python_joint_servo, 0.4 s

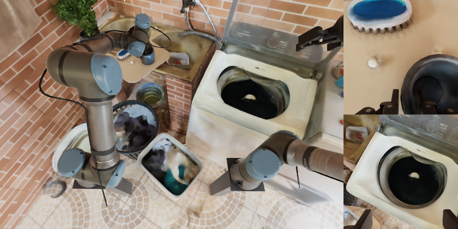R joints -53 -47 -86 -114 75 33, 260 -447 1323, 47 0 -88, 1 -100 0, 87. L joints -101 -122 -84 -51 104 -52, 706 182 883, 28 20 -94, 67 -74 4, 24. Camera -181 -37 1699, 49 2 -87, 2 -100 -2
right.servo_j([-0.922, -0.826, -1.509, -1.993, 1.311, 0.583])
right.gripper.move(0.087)
left.servo_j([-1.766, -2.132, -1.469, -0.893, 1.809, -0.912])
left.gripper.move(0.024)

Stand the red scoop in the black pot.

right.gripper.move(0.088)
left.servo_j([-1.771, -2.118, -1.456, -0.931, 1.809, -0.917])
left.gripper.move(0.036)
